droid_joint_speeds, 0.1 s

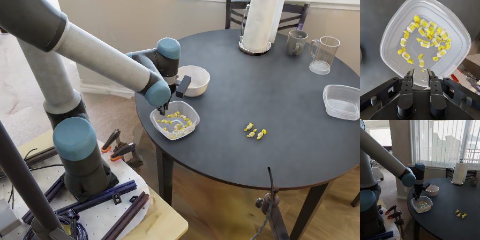R joints -200 -93 139 -133 -84 44, 373 31 81, -2 11 -99, -90 -43 -4, 26. Camera -208 -646 916, 49 50 -71, 71 -70 0

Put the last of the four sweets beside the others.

[0.00, 0.32, 0.11, -0.43, 0.00, 0.00, 0.69]
